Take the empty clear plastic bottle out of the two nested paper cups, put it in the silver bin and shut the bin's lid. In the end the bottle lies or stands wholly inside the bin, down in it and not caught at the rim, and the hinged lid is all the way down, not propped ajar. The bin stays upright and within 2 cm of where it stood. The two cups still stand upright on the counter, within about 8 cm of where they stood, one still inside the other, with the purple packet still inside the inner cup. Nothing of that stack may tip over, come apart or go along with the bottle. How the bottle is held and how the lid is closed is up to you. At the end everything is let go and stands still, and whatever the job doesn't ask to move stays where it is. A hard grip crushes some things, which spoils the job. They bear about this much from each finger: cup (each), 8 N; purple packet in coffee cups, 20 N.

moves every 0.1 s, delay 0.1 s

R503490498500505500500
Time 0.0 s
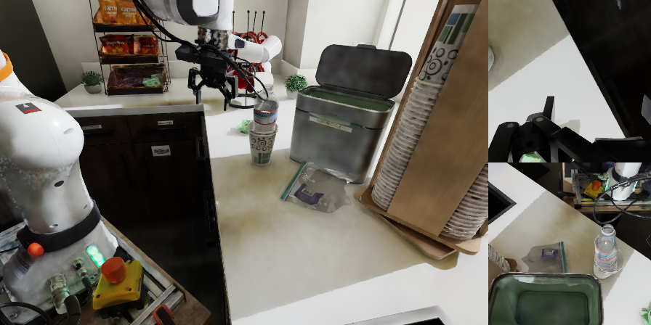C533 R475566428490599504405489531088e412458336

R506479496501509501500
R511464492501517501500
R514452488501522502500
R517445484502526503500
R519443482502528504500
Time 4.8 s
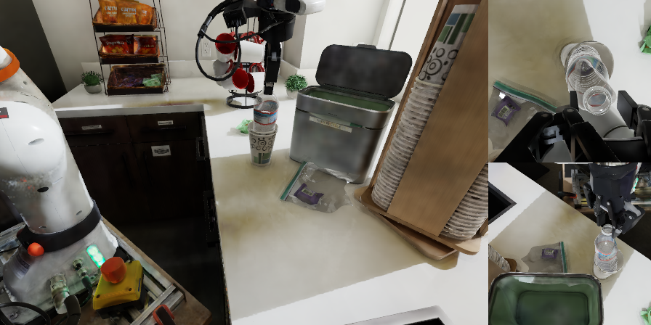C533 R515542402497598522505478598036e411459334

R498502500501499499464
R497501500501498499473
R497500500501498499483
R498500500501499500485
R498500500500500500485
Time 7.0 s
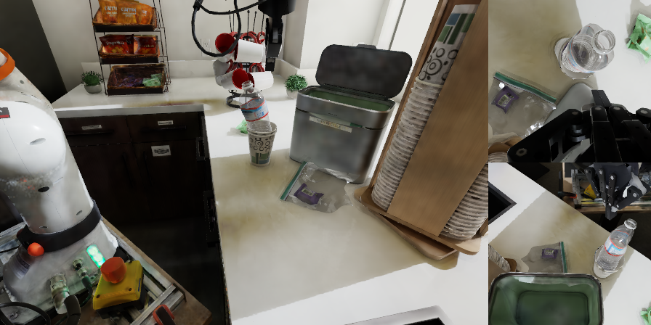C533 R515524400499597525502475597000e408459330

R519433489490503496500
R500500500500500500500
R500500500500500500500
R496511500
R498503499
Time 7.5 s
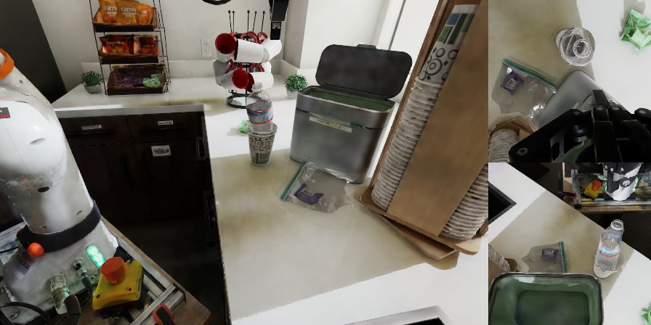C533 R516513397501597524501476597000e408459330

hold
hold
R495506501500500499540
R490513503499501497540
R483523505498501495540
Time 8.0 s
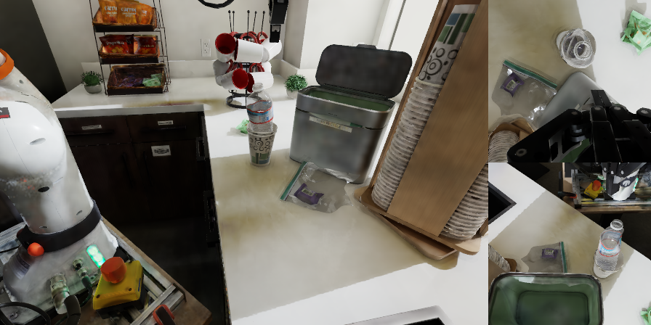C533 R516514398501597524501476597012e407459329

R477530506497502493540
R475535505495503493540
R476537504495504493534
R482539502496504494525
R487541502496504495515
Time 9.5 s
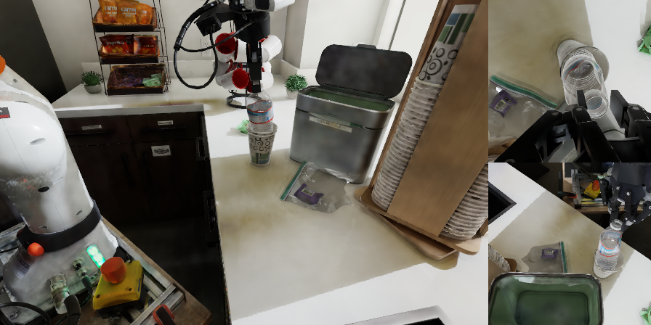C533 R508541404511597521500479598022e400460326

R502502498498502499478
R502502498498502500484
R502502498498501500484
R501501498499501500484
R501501499
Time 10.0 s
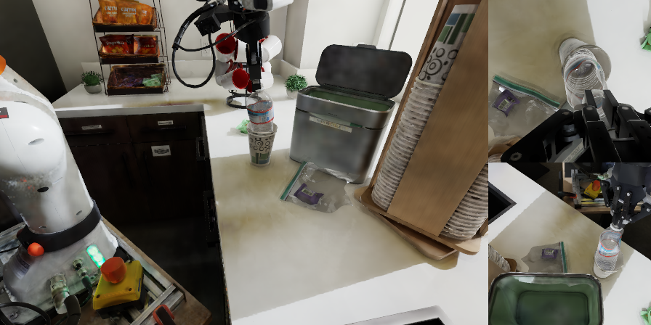C533 R508542403512597519502480598015e400460327

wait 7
R499490499
R498481497
R496468494
R493458492
R490443488
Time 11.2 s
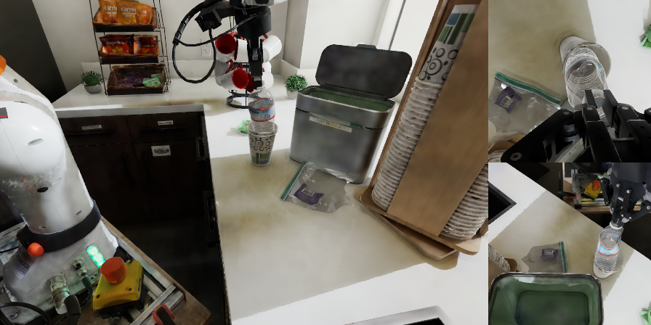C533 R509537403512597519502481598015e399460326

R488433486
R487423485
R488418484499500500490
R502420490495501498490
R516424497491503495490
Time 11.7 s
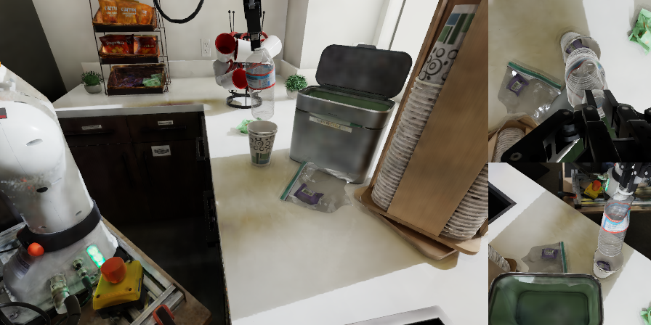C533 R507511398514597518502481598015e397461325

R539445510486506493490
R557464522482508491490
R571482530481508491490
R579492534480509491490
R581497533481509492490
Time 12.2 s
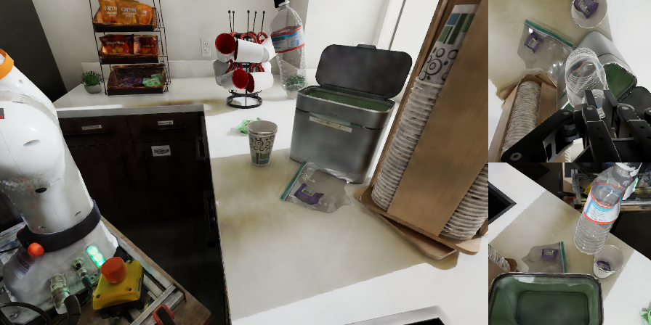C533 R524498403530595497509500600015e409459337

R581497532482509492490
R574497530485508492490
R567497528487507493490
R553496523490506495490
R542495520492505496490
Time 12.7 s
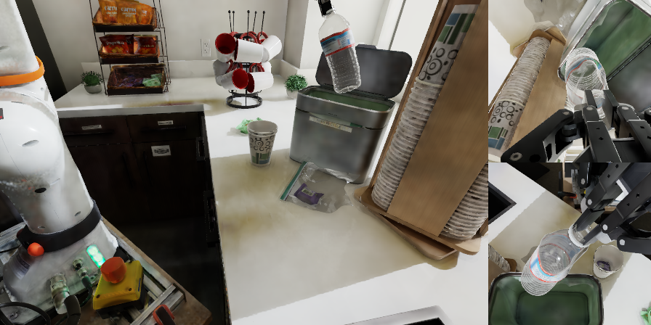C533 R552502413539588475519519596015e431463355

R524492515495503498490
R511489511498502499490
R501487507
R496486504
R494487503
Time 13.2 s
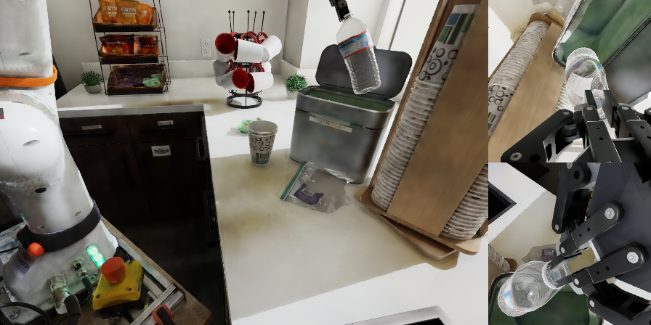C533 R559502416541586470523522595015e440468363

R494489503
R495492503
R497496502
hold
R502501499
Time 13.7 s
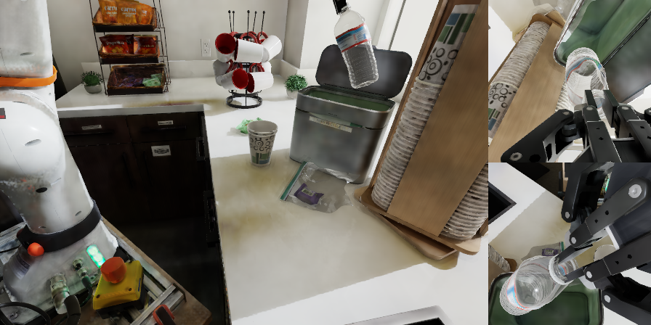C533 R557499417540587470523522595015e440468363

R502501499
hold
hold
hold
hold
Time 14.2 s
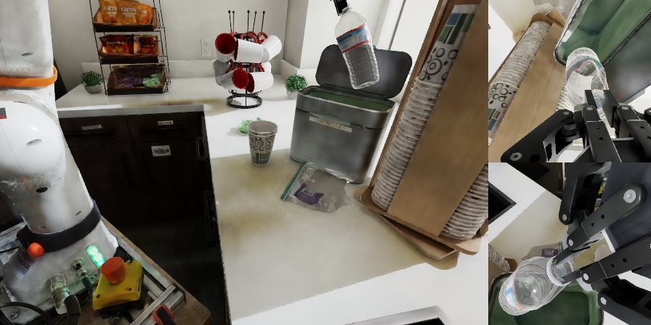C533 R558500417540586470523522595015e440469364

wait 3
R500509499
R499517499500499500490
R499531500501498500490
R500542500502498500490
R498549499503498500490
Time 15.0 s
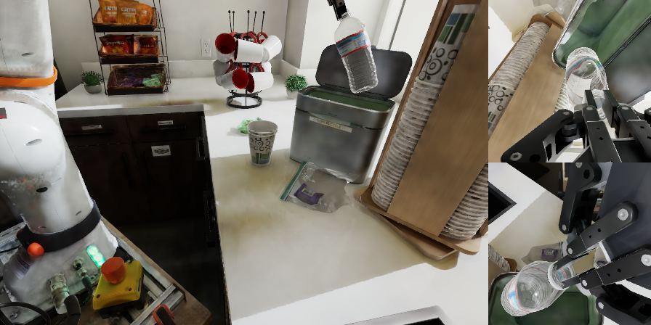C533 R559505418540586470521524595015e440469363

R495551497504500500490
R492551496504501499490
R490551496504501499490
R490551496504502499490
R490550496504502499490
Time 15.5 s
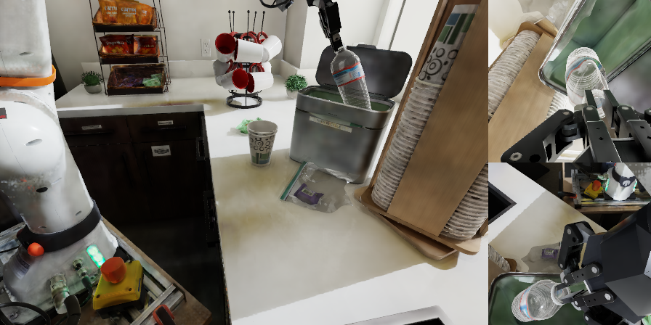C533 R560524418540587471519524595015e440468362

R491550495503502498490
R492549495503502498490
R492547495503502498490
R493544496503502498490
R494537496503502497490
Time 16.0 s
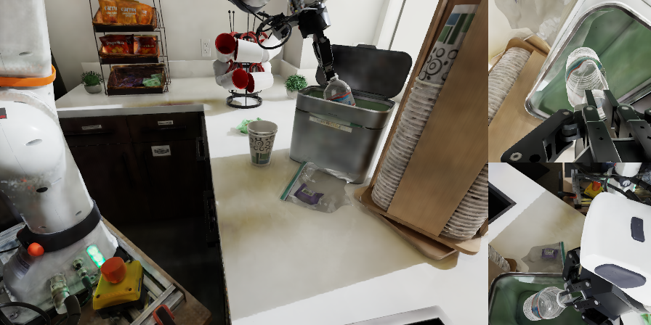C533 R559541418539588471519523596015e440468362

R495530497502502497490
R496524498502502498490
R496520498502502498490
R497514499503502498490
R498510499503502498490
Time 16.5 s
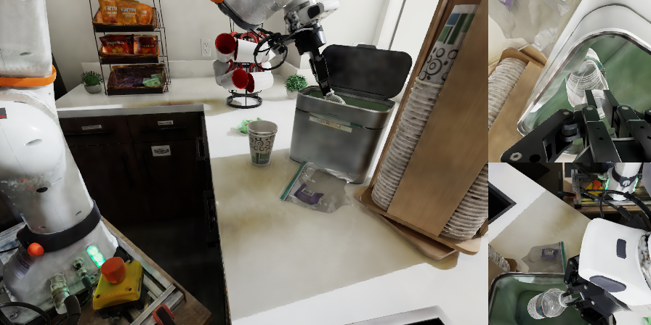C533 R558549417539587471519523595015e440468362

R498507499503502498519
R497505499502502498519
R497505499502502498518
R497505499502502498510
R497505499502501498500
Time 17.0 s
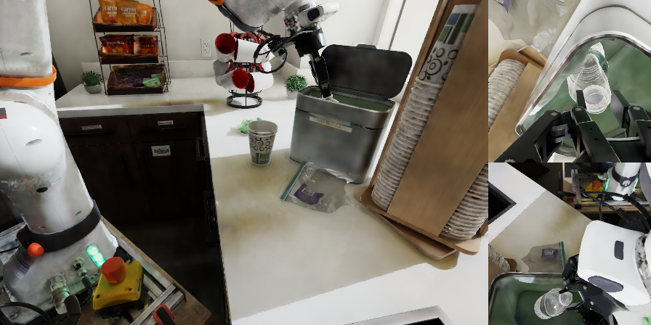C533 R558550417539587472520522596034e440468362

R497503498
R497500498
R497497497
R498497498
R499498499
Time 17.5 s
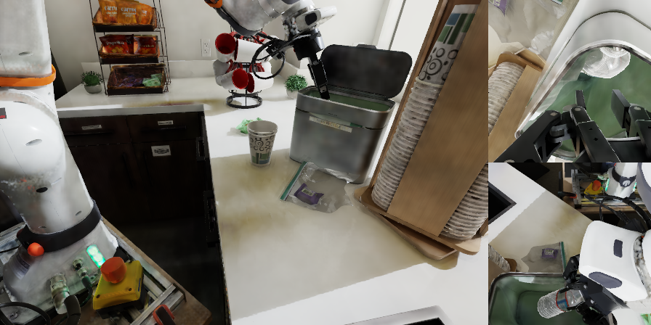C533 R558551417540587472521521596034e440468362

hold
hold
hold
hold
hold
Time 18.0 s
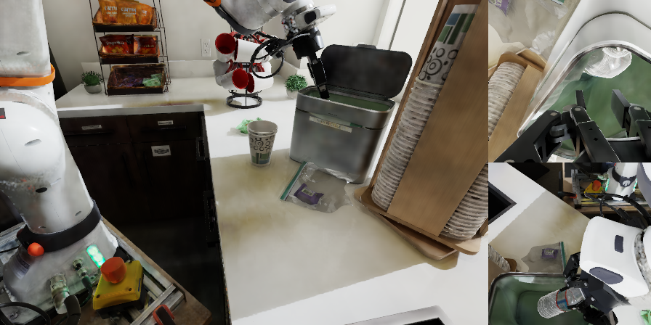C533 R557551417541587473520520596034e438467361

hold
R496490504
R491479508
R484463513500501499500
R478450515501502499500
R476442520504505496500
R476440524507508493500
R483446526509510491540
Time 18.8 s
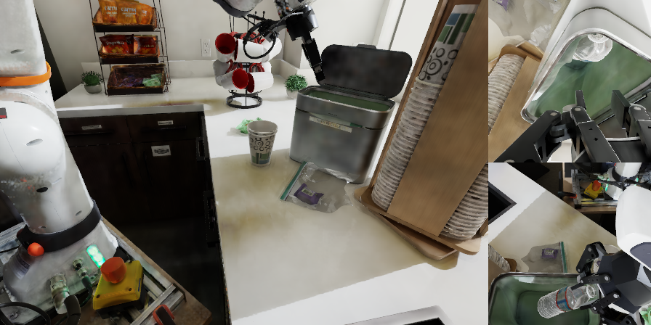C533 R552535423545586476523515596034e434465359

R490453526509511490540
R502461527509511490540
R511466528509511490540
R523479527507510492533
R533490527505508494524
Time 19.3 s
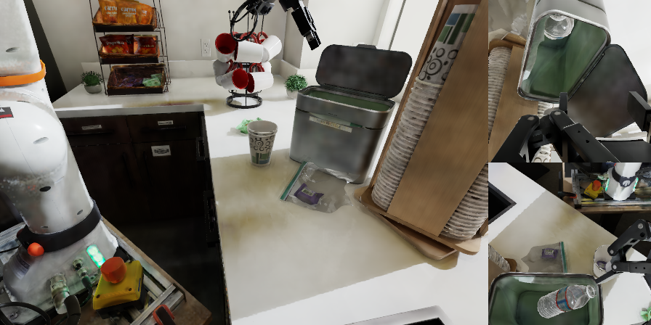C533 R551519433555582482535498594074e432464359

R539506522502506497514
R543517517501504499505
R539523507
R534525499
R523521489
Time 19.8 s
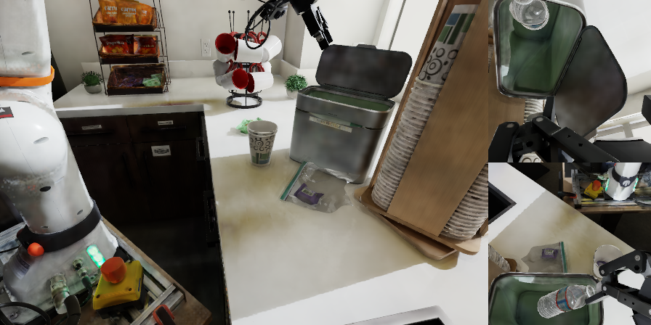C533 R563524436556581481539495592088e438468364

R514517482
R499507474
R486499468
R476495464
R469493461
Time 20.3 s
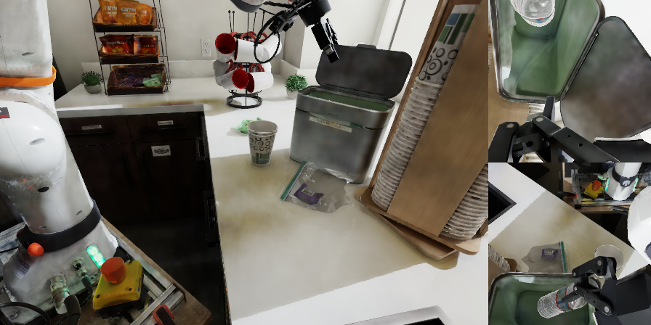C533 R565528428556581481539494592088e438467361

R466499458
R465505457
R466514459
R467521461
R470528466
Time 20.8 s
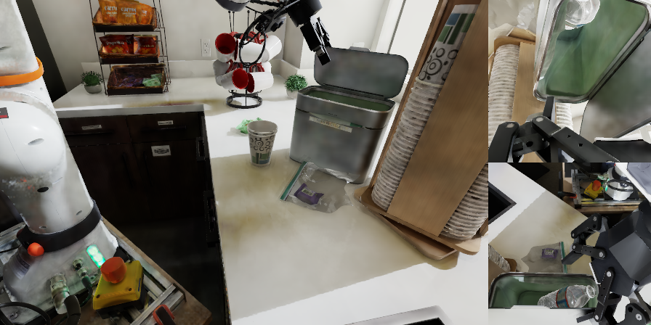C533 R555530415556580481539495592088e428462352

R473532469
R478533475
R482533479
R487529485
R491525489
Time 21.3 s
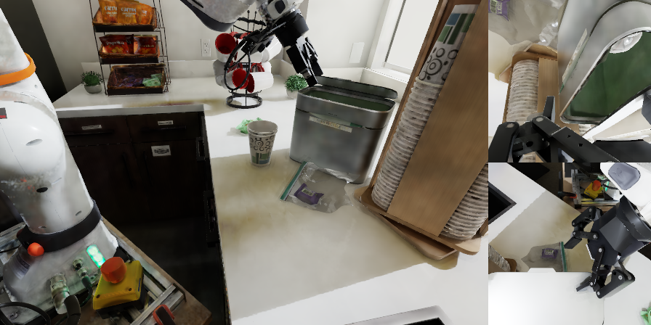C533 R548542407556581481539495592088e422460347

R495520493
R498518495
R500511496
R501506497
R499493497
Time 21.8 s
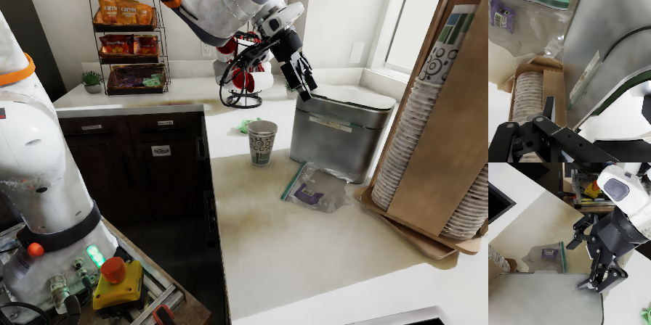C533 R546548406556581481538495592088e421460346

R496483497
R489464497
R482449496
R478445496
R477448498
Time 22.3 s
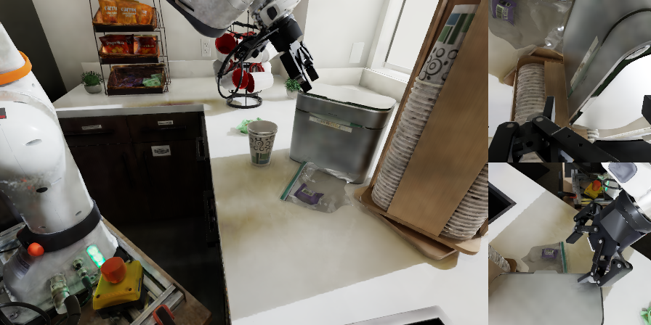C533 R544537405558579481540492591088e418459343

R482466499499499503500
R488483500498499504500
R493495501498499504500
R495501502498499505500
R495501503499499505500
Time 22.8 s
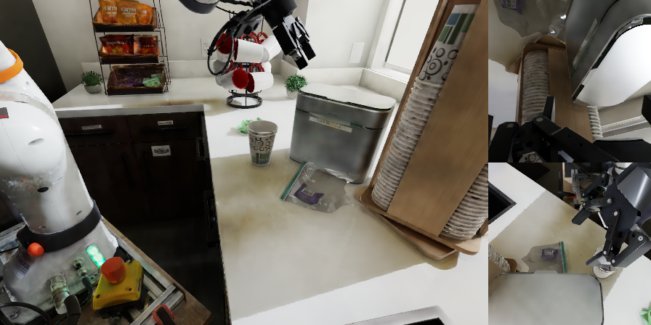C533 R541528404559579481540492591088e412458339

R495501503499499504500
R497499503499499503500
R500498502
R501499501
R503500500
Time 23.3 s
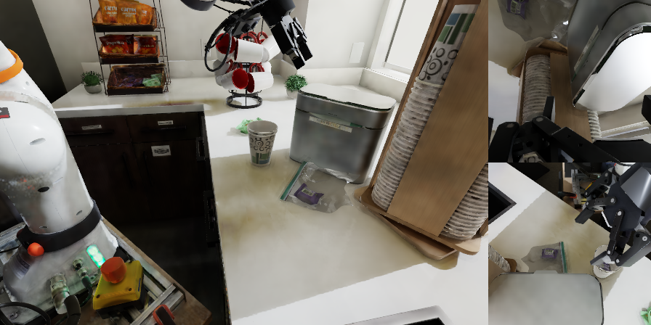C533 R539528405556580481539494592088e413458339

R503501500
R502501500
hold
hold
hold
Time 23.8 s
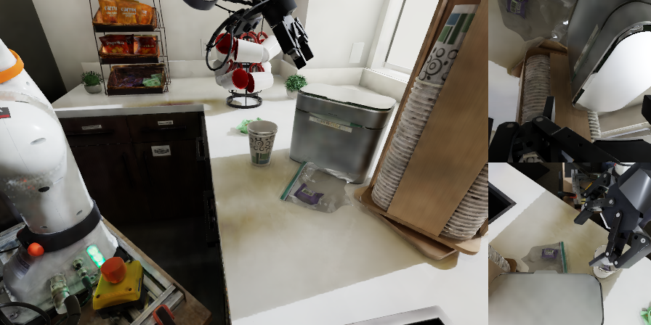C533 R540528405556581481539495592088e413458340

hold
hold
hold
hold
hold
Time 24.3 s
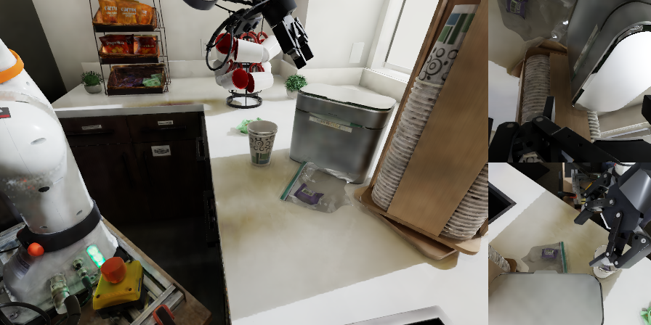C533 R540528405556581481539495592088e413458340

hold
hold
hold
hold
hold
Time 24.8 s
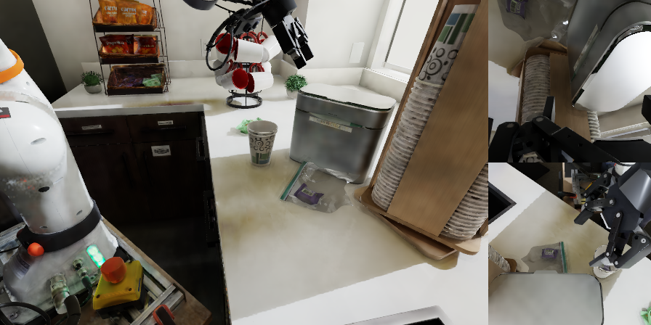C533 R540528405556581481539495592088e413458340

done
